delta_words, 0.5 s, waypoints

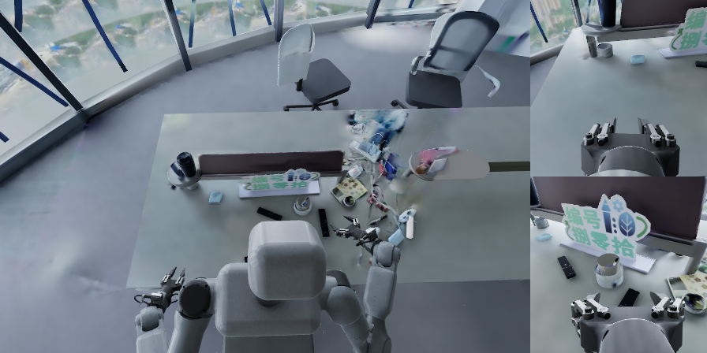R 366 1273 462, -45 59 67, 84 1 55, 89. L -417 1312 233, 9 60 79, 99 1 -12, 41. Camera 1701, 0 87 49, 100 0 0

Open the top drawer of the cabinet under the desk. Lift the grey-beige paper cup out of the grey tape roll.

R left 32 down 15 away 33 ccw 4 L left 38 down 41 near 62 tipnear 2 ccw 4 tipright 1 close 23
